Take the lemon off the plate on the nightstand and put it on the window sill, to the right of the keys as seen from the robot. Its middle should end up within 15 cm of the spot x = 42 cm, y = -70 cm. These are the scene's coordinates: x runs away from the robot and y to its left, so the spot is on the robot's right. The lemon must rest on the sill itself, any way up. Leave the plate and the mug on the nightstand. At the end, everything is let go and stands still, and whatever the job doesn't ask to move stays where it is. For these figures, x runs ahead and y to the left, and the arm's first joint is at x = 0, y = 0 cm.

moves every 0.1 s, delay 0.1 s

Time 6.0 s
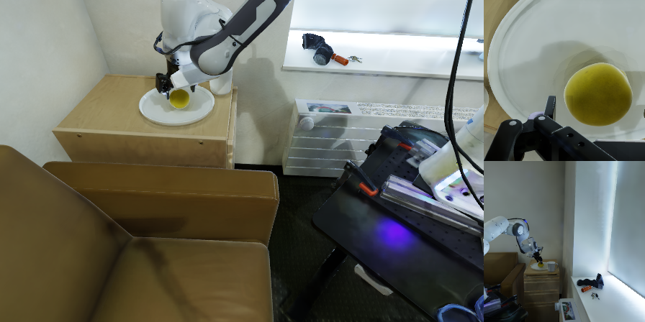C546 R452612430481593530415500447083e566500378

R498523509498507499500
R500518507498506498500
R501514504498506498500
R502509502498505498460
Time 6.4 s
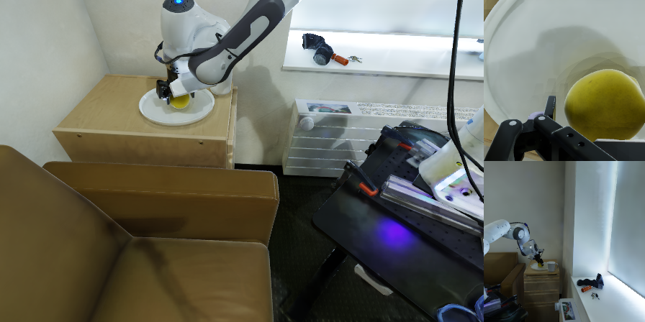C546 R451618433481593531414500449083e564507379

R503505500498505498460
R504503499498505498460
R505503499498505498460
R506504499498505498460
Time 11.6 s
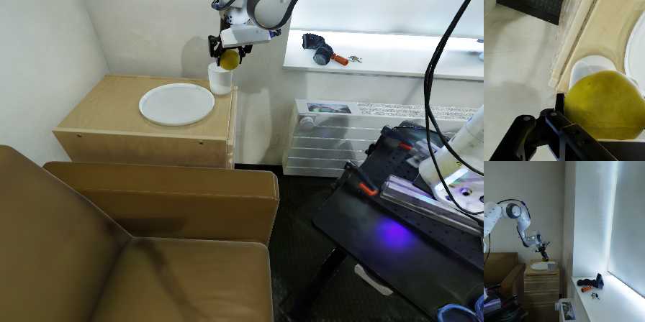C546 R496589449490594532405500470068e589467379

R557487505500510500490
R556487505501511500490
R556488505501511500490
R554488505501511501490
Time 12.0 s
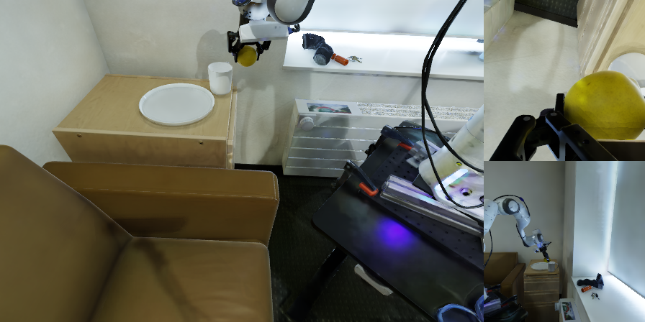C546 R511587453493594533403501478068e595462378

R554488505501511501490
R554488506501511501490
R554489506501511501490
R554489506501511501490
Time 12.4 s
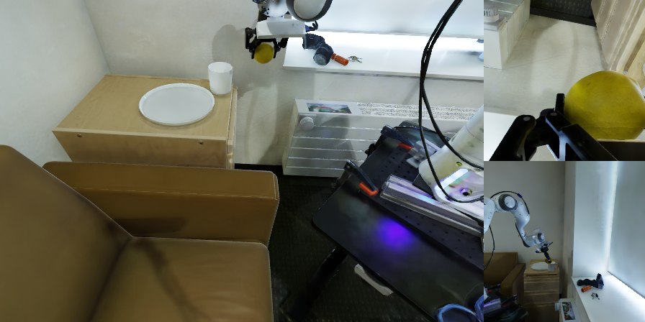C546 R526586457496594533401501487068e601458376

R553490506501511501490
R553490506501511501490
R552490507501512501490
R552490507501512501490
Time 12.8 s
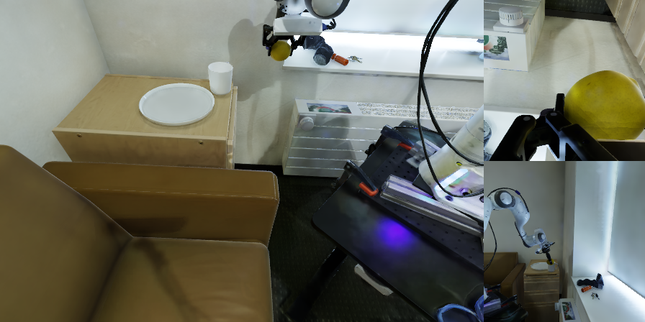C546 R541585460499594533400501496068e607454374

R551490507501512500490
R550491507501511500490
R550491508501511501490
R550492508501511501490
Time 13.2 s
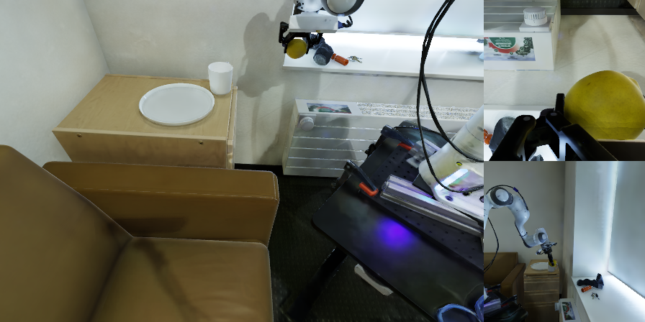C546 R555584464503594533400501506068e611452373

R550492509501511501490
R550493509501511501490
R549493509501511501490
R548493509501511501490
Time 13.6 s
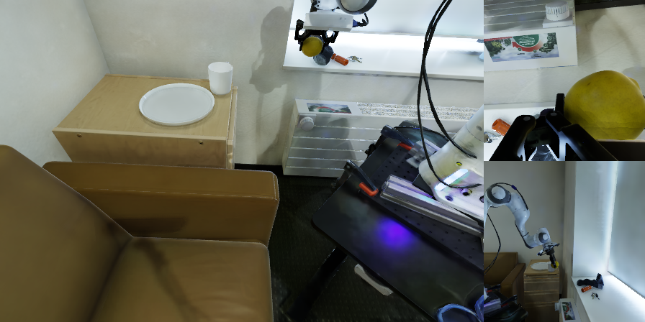C546 R570583469507594533401501516068e615451373

R548493509501511501490
R548493509501511501490
R548494510501511501490
R548494510501511501490
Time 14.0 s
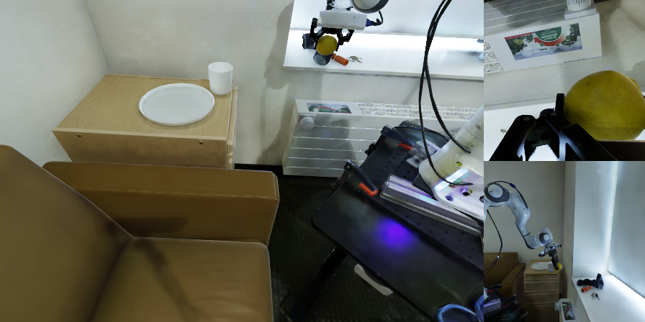C546 R585583473510594532403501526068e619450373

R547495511500510501490
R546495511500510501490
R546496512500509501490
R546496513500509501490
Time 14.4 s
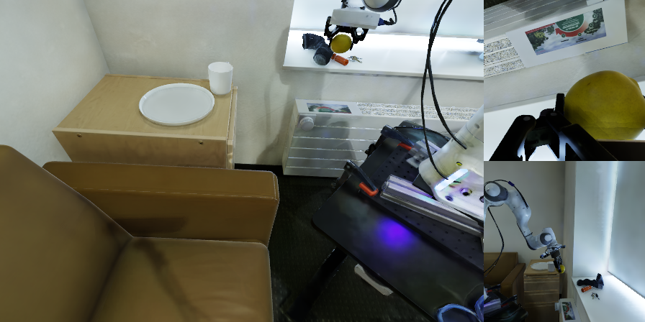C546 R599583477513594531407501536068e622450374

R546497514500509501490
R545498516500508501490
R544498518500508501490
R544500520500508501490
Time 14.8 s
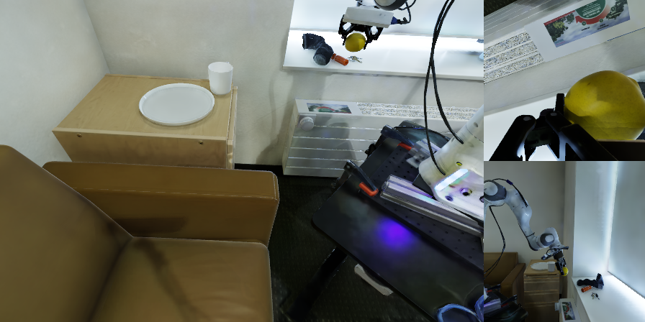C546 R614583480516594530410501544068e625450375

R544501522500508501490
R544503524500507500490
R544504526500507500490
R543505527501507500490
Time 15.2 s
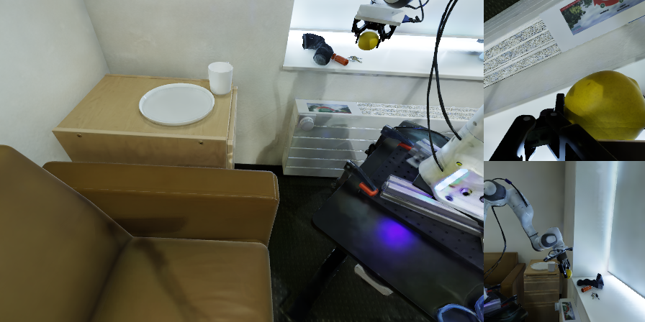C546 R627582485518594529414501551068e628451377

R543505527501507500490
R543506528500506500490
R543506529500506500490
R541506529500506500490
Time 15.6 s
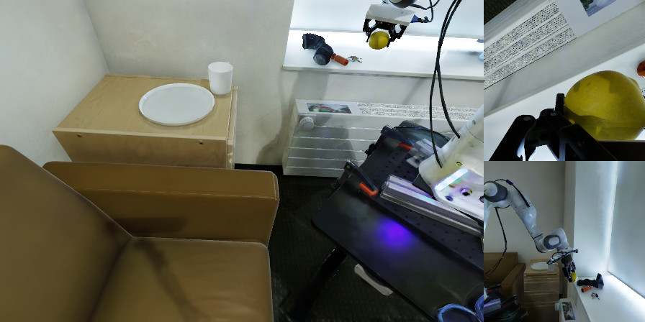C546 R641583491520594528418500557068e630453382

R529505524500504500490
R524506521500503500490
R518505519499503500490
R516504518
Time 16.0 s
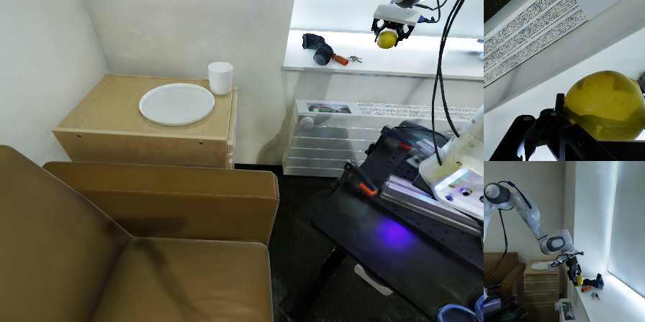C546 R651585496521594527421500561068e632456386

R515504517
R513503514499502501490
R510503512
R508503510
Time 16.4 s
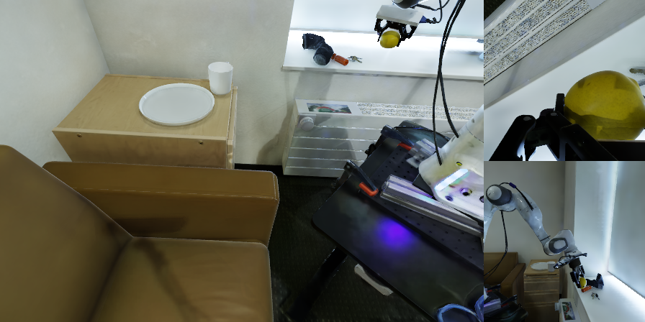C546 R656586500522594528422500563068e633458389

R507502510
R507502509498501500490
R507502509
R504502507
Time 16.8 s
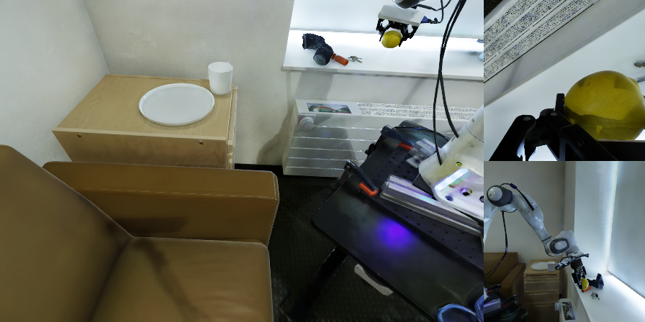C546 R659586502522593528422499563068e634459390

R502502505
R500501503
R500501502
R500500502
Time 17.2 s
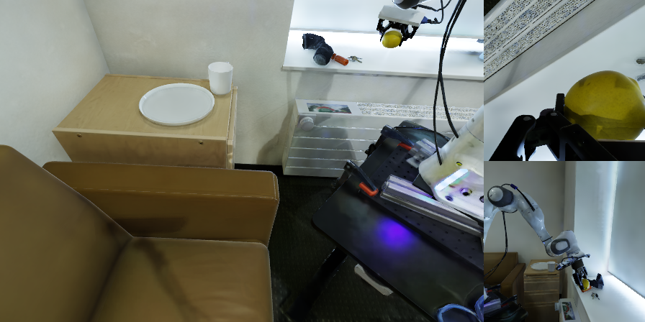C546 R659586503522593528423500563067e634460391

hold
hold
hold
hold
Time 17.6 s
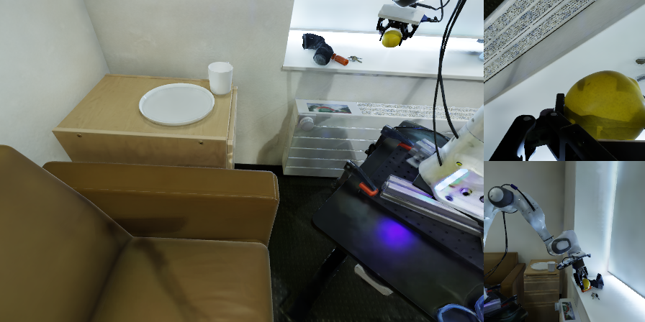C546 R659586504522594526423500564067e634460392

hold
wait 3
R508502509500502500490
R516504519500503500490
R524507529500505500490
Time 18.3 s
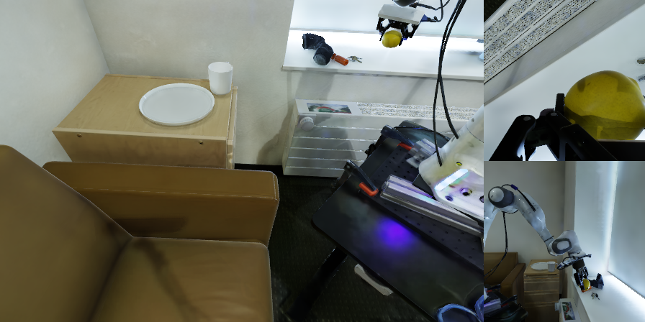C546 R660586504522594525423501564067e634461393

R529511536501505500490
R530514540501506500490
R530516541500506500490
R529517542500506499490
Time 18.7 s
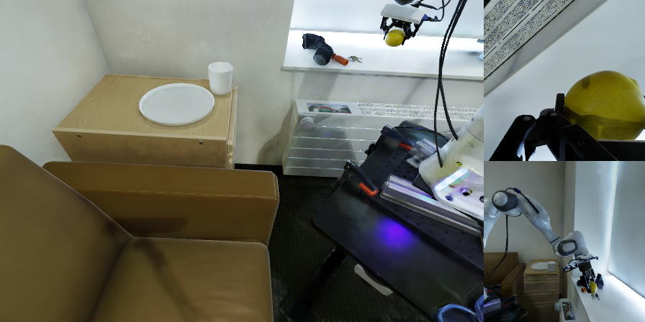C546 R669588512523594524427500569067e637467399

R528518543500506499490
R528520543500506499490
R527523542501506500490
R526526540501505500490
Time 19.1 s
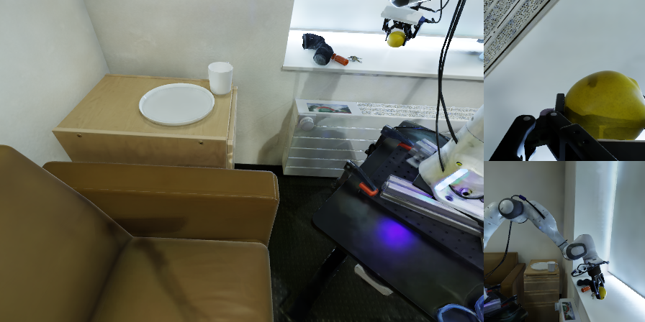C546 R677593522525594522432501573067e640477406

R524528537501503499490
R520529533
R517529529
R512528524
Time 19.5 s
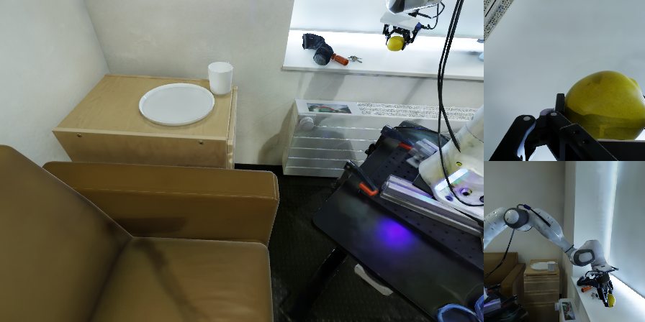C546 R684601530525594521435500576067e643489413

R509526520
R505523515
R503520512
R501515509
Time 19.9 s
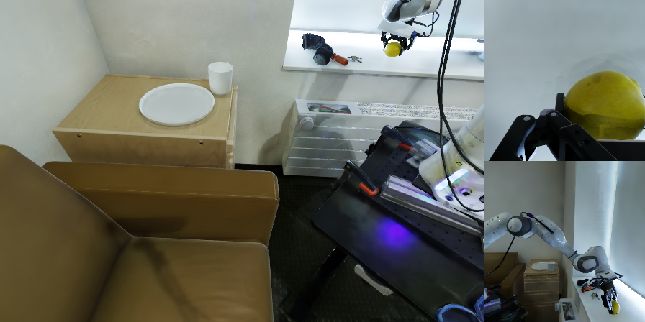C546 R687608534526594521435500576067e645498416

R500511507
R500506506500500500516
R500502505501500500516
R500500504501500499516
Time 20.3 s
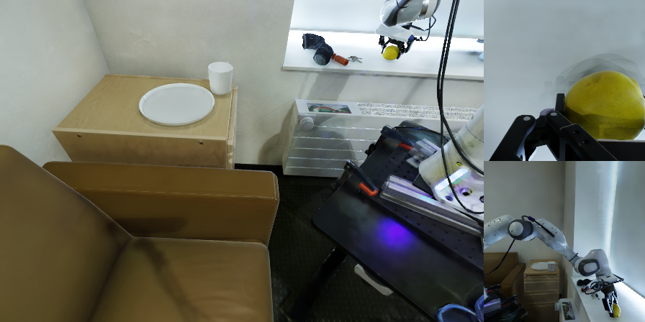C546 R687612536526594521435500576071e646502417

R500500503500499499509
R499501502
R499502501
R499503501
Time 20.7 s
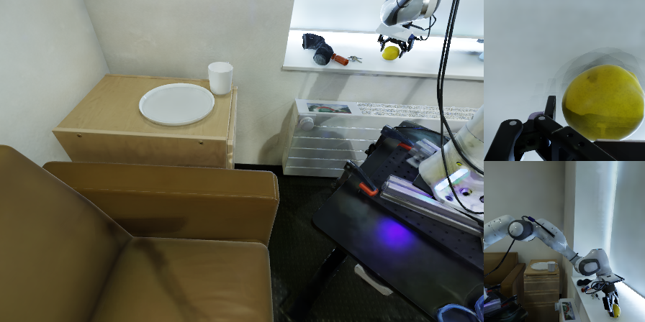C546 R687611536526594522435500576083e646503417

R499502500
hold
hold
hold
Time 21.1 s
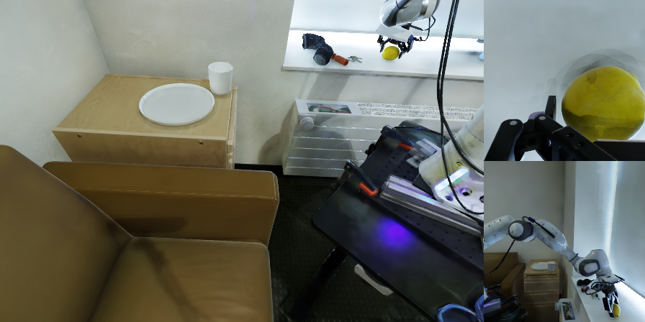C546 R687612536526594522435500576083e646503417

R498491498
R496484496
R493473493
R492463489
R490456484
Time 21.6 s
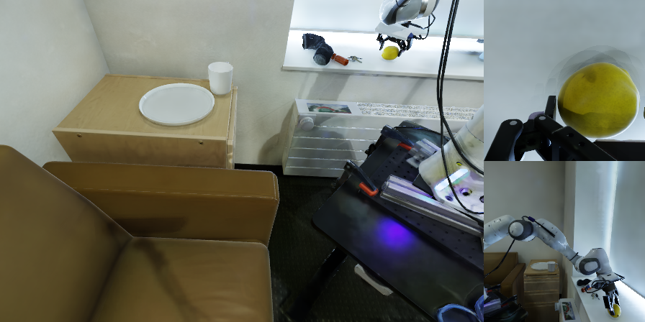C546 R686609538525594523434499575083e645502417

R490454480
R490453477
R491455475
R492456474
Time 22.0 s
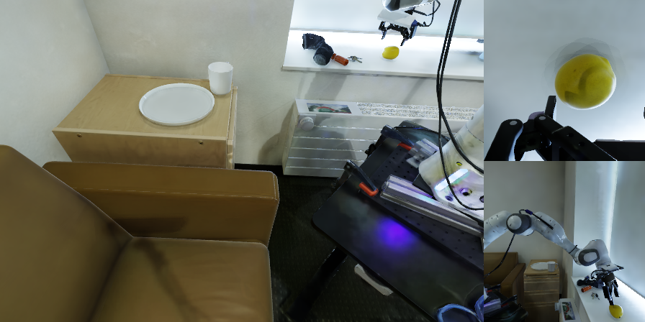C546 R683597538525594524434499575083e644493414

R493457474
R496469476
R498481479
R500492481
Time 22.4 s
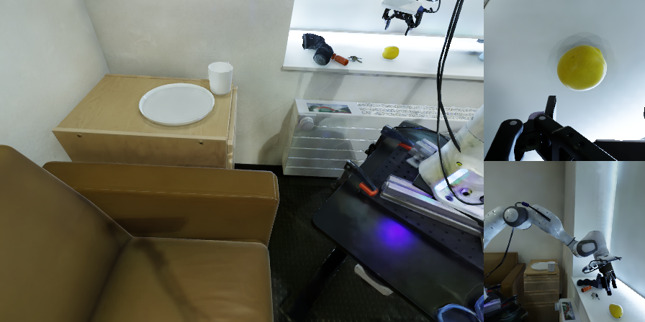C546 R680586535525594523434499575083e642485411

R501498484
R502499486
R502497488
R501496489
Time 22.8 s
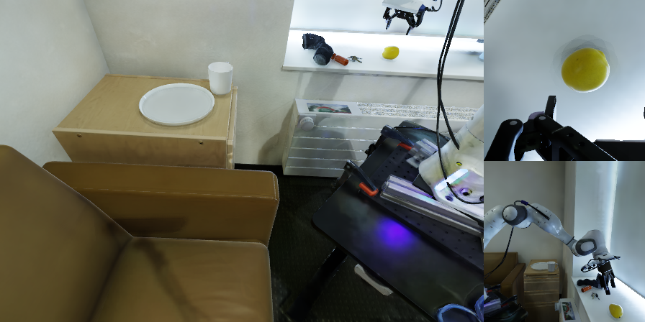C546 R681586533525594522434500575083e642483410

R500497492
R499499495
R499501498
R500502501
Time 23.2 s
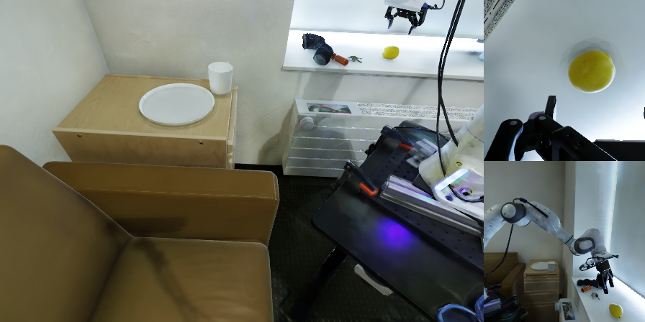C546 R681584530526594521434501575083e641481409

R500502503
R501502504
R501501504
R501501504
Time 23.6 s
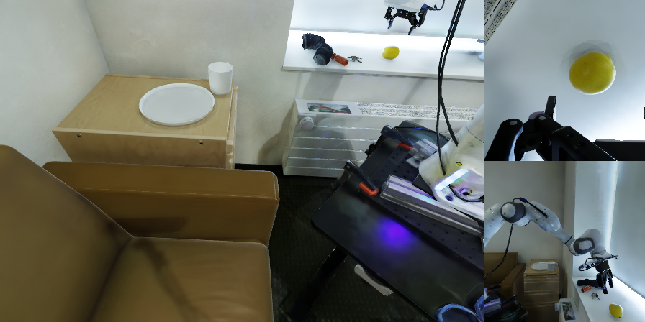C546 R680584530526594521435501576083e641480408

R501501503
R501501503
R501502502
R501502502
R501502502
R501502502
R501501502
R501501502
R500500502
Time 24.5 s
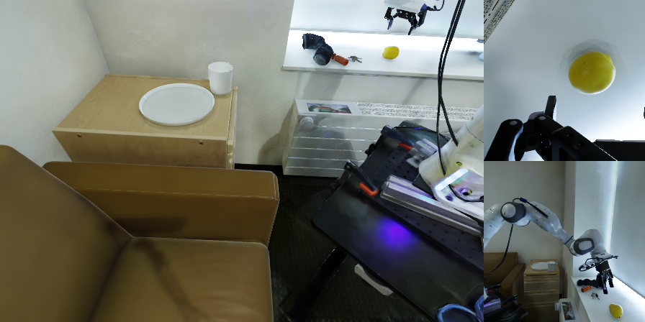C546 R681585530526594522434501576083e641480408

R500499502
R500499502
hold
hold
hold
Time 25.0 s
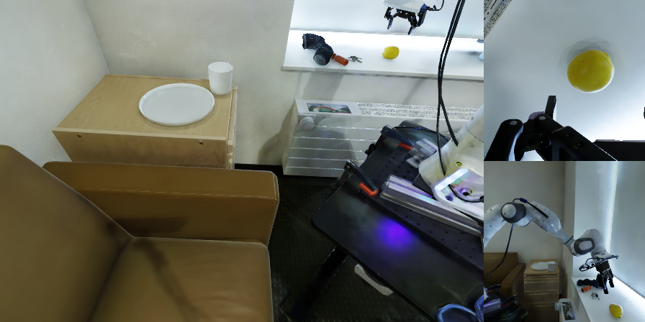C546 R681585531526594522434501575083e641481409

done
